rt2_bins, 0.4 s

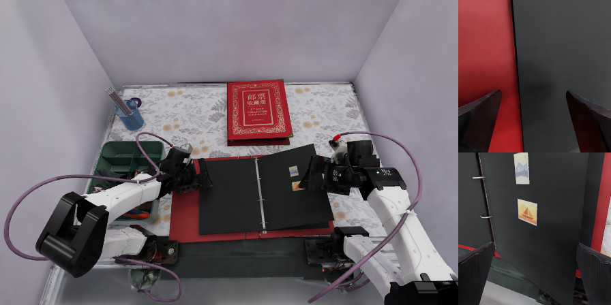R 182 -236 124, 45 35 -82, 1 -92 -39, 93. L 225 144 36, 44 -35 -83, 4 -91 41, 79. Camera -128 21 852, 52 2 -86, 0 -100 -2

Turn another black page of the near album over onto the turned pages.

0 127 168 173 131 84 106 77 129 128 139 123 127 128 34
